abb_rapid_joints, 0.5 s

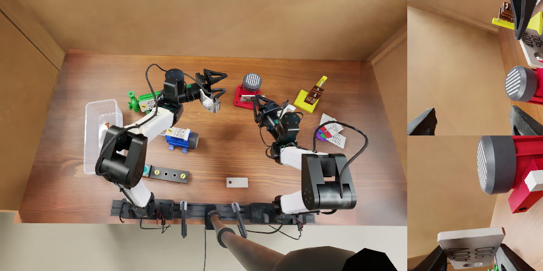R joints 4 91 26 56 -23 89, 403 -159 178, 89 44 -15, -16 -1 -99, 40. L joints -19 101 60 34 49 80, 418 -23 268, 39 -92 -8, -29 -4 -95, 57. Camera -37 23 930, 36 2 -93, 4 -100 -1
T_ROB_R: MoveAbsJ [3.9,91.1,25.5,56.4,-22.6,89.1], vmax, fine, tool0;
T_ROB_R: g_MoveTo 39.6;
T_ROB_L: MoveAbsJ [-19.2,101.4,60.2,33.5,48.5,79.6], vmax, fine, tool0;
T_ROB_L: g_MoveTo 57.1;

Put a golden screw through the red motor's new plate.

T_ROB_R: MoveAbsJ [12.4,115.3,26.6,81.1,-6.2,91.4], vmax, fine, tool0;
T_ROB_R: g_MoveTo 29.3;
T_ROB_L: MoveAbsJ [-19.2,101.4,60.4,33.3,48.4,79.3], vmax, fine, tool0;
T_ROB_L: g_MoveTo 58.4;
